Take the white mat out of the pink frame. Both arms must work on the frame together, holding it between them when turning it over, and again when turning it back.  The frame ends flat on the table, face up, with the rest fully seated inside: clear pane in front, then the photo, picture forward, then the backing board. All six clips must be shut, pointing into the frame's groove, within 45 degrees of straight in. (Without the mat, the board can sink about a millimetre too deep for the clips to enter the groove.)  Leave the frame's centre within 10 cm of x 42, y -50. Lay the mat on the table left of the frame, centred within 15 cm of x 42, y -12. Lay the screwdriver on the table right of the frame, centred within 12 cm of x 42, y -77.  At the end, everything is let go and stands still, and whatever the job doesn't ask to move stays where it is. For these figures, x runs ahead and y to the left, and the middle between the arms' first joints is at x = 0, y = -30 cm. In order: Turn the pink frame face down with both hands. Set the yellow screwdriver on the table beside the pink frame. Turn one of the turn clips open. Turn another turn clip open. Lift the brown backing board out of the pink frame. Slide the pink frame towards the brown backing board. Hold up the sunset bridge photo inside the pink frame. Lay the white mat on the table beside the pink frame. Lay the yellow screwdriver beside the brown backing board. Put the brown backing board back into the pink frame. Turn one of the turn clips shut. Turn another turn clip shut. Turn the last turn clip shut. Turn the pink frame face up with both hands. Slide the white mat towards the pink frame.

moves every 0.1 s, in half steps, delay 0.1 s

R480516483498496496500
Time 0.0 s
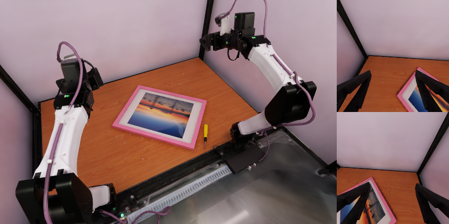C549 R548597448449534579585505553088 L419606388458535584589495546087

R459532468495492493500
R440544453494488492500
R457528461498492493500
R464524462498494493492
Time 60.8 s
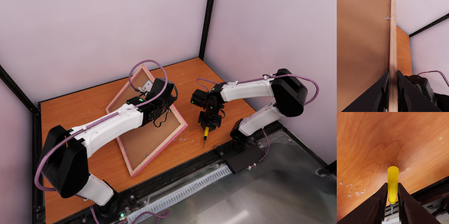C549 R551683381498600500596501472018 L500634388517557581567433533015

R469476540497460495490
R460488547497452497490
R451490555500446500490
R443490562502446504490
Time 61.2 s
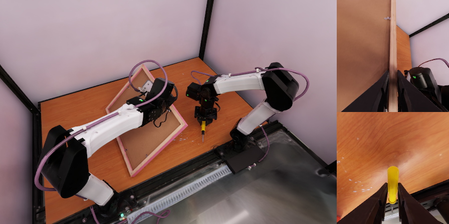C549 R547680387502600497599498488018 L500634388516557581567434533015

R438490565502444507490
R436490567504444508490
R435490568504444508490
R435490568504444508490
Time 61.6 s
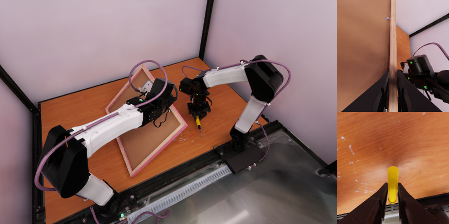C549 R539680396504600496599497513018 L500634388516557581567434533015

R436494567504444508490
R455494548505458507490
R464506537505466507490
R470514530503474505490
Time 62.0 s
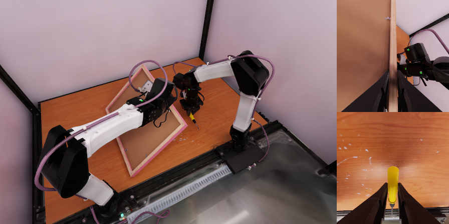C549 R532681404503600496594499535018 L500634388516557581567434533015

R471514528503482505490
R475516523505488507490
R479512519506494508490
R480512517506498508490
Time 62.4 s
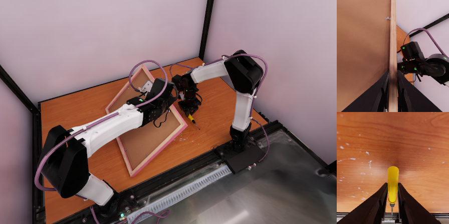C549 R530685406504600496590498544018 L500634388516557581567434533015

R485518511503498505490
R492520506
R495520503
R496520502
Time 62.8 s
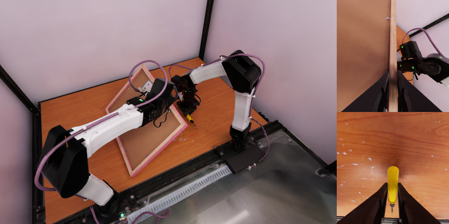C549 R529687407502600497589499545018 L500634388516557581567434533015

R496518502
R496514502
R499508502
R499504502
